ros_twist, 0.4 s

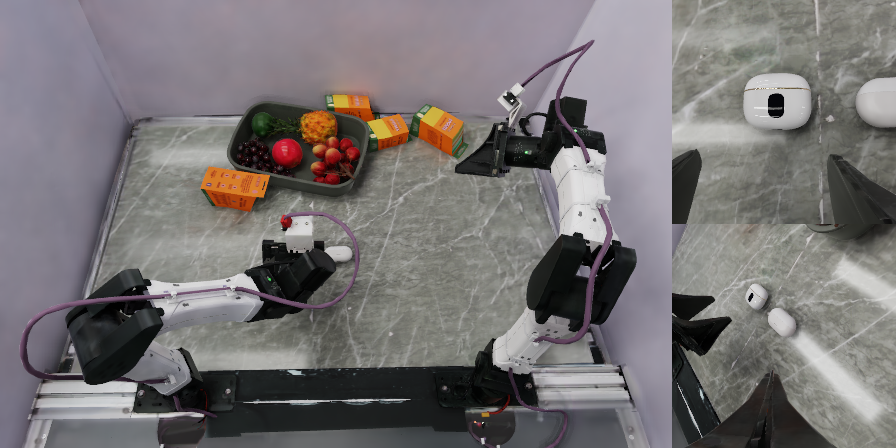R 374 -253 273, 43 83 -35, 53 -55 -64, 0. L 262 90 88, 87 3 -49, 0 -100 -6, 72. Camera -191 15 961, 53 -2 -85, -2 -100 1

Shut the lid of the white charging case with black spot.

right_twist: {linear: {x: 0.000, y: 0.000, z: 0.000}, angular: {x: 0.00, y: 0.00, z: 0.00}}
right_gripper: {position: 0.000}
left_twist: {linear: {x: 0.001, y: -0.002, z: -0.001}, angular: {x: 0.00, y: 0.01, z: 0.00}}
left_gripper: {position: 0.072}
